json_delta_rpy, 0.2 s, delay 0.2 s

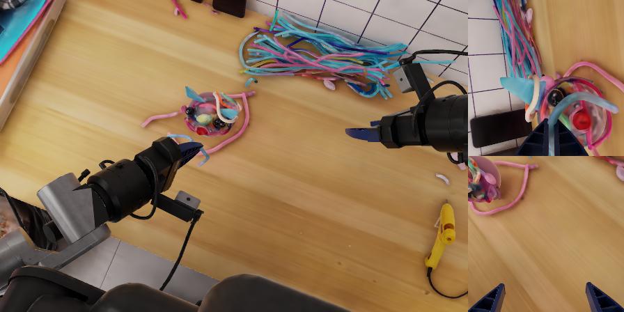R 478 -96 204, 1 60 -80, 62 -63 -47, 62. L 345 189 158, 73 -40 -55, -55 12 -83, 4. Camera 122 25 1164, 23 9 -97, 36 -93 0

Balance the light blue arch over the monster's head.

{"right": {"grip": 0.62}, "left": {"position": {"x": 11.5, "y": -0.9, "z": -1.0}, "grip": 0.00}}
